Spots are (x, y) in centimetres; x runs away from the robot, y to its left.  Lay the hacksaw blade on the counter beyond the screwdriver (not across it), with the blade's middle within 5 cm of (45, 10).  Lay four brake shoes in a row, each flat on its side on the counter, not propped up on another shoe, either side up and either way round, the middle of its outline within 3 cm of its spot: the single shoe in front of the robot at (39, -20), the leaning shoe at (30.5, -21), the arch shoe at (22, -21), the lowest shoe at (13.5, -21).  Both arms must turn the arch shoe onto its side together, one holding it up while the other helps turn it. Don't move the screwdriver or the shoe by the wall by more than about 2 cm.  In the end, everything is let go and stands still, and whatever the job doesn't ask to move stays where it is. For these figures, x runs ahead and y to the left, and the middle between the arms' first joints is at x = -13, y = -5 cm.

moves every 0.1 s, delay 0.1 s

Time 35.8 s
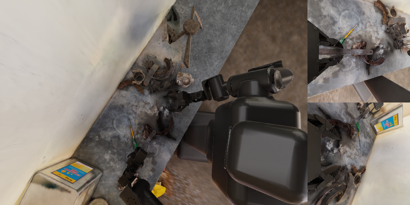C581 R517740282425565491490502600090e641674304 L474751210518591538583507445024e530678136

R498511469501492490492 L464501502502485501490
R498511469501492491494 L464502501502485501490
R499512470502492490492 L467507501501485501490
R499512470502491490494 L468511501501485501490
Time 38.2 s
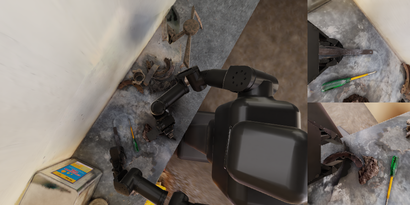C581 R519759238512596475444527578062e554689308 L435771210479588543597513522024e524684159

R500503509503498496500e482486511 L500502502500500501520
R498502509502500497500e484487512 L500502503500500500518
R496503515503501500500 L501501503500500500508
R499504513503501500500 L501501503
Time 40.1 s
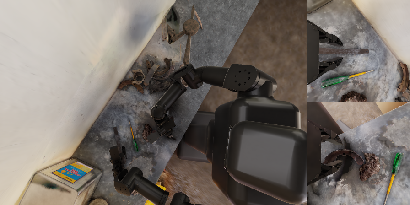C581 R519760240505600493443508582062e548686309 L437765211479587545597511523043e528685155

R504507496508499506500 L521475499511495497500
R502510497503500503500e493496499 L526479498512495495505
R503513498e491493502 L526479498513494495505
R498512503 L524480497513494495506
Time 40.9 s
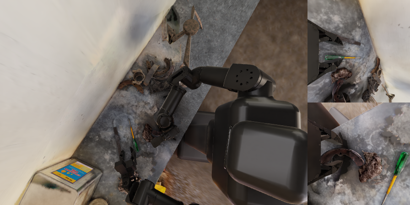C581 R519769239499600500443500582062e545685307 L456749212481569570592487538049e547691142

R502511499e497499497 L516487496512494495500
R502508499500500499460e496498498 L514488497513494495506
R500505501501500500460 L514489498513494495506
R499502500500500500460 L512489499513494495506
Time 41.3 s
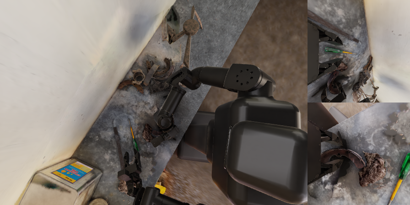C581 R520773240500600500443500582036e545685307 L462744211479557579587473542053e556694141

R500501499500500500464 L511490499513494495500
R500501499500500500466 L510491498513494495500
R500501499500500500466 L509491498512494495500
R500501499500500500466 L508492499512494495500
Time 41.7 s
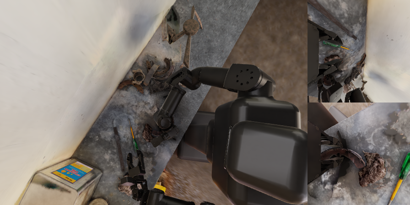C581 R520773240500600500443500582034e545685307 L467740211476544587580459543056e563696143

L508492499513494495500
R500495499 L507493498513494495500
R500489499 L506495497512494496500
R500482498 L503497498508496497500
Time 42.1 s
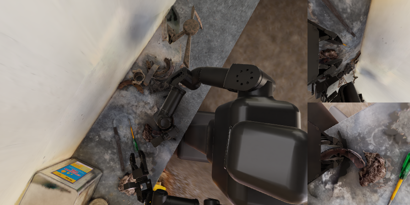C581 R521771240501600501443500582034e545684307 L470737211472529591574446540056e568697146

R497480498 L502499498503498498500e503498495
R497482498 L500497499502499499500e501497493
R498486498e492491507 L501499499
R498491498e491490506 L501499500
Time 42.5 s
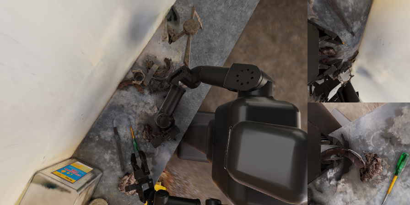C581 R520765239501600501443500582034e544683309 L470737211470526592572443540056e570697146

R498492500
R500492499
R499491499
R499491499e492491505
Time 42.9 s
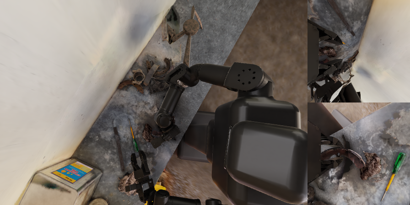C581 R521762240501600501443500582034e541680310 L470737211470526592572443540056e570697145

R498491499e490489506
R498494499
R499497499 Le500498495
Le500498495
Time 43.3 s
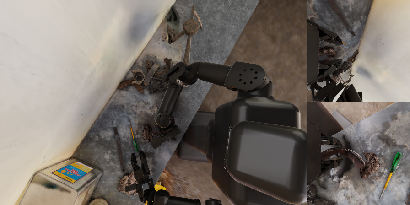C581 R520760240500600501443499582034e539678311 L470737211470526592572443540056e570697145

hold
hold
hold
hold
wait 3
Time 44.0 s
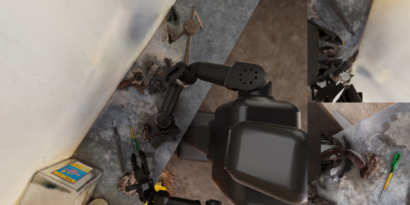C581 R520760239500600501443500582034e539678311 L470737211470526592572443540056e570697144

hold
R497498502500499500490
R493496505500497500490
R484493511500495501490
R477491516500493501490
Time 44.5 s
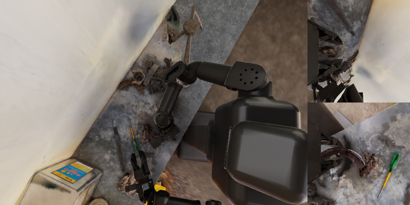C581 R518758241500600500439500579034e537675312 L470737211470526592572443540056e570697144

R471493519500492501490e483479504
R469496520501492501490e483479502
R469498523502492501490
R470500522501492500490
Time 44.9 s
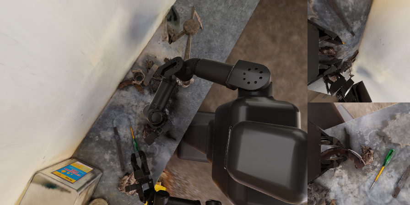C581 R506756249500600500430500571034e532669313 L470737211470526592572443540056e570697144

R469500520500492500490
R468499520500492501490
R470498519500492501490e484473501
R470498520501492500490e482468502
